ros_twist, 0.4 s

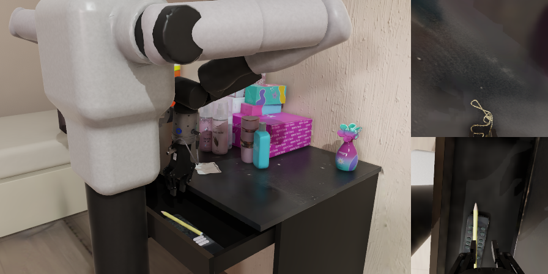R 154 -6 14, -1 14 -99, 99 11 0, 23. L 373 515 59, 40 6 -91, 16 -99 0, 26. Camera -311 -697 411, 60 74 -30, 78 -63 0

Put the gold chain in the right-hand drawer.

right_twist: {linear: {x: 0.001, y: 0.000, z: 0.006}, angular: {x: 0.00, y: 0.00, z: 0.00}}
right_gripper: {position: 0.024}
left_twist: {linear: {x: 0.000, y: 0.000, z: 0.000}, angular: {x: 0.00, y: 0.00, z: 0.00}}
left_gripper: {position: 0.000}
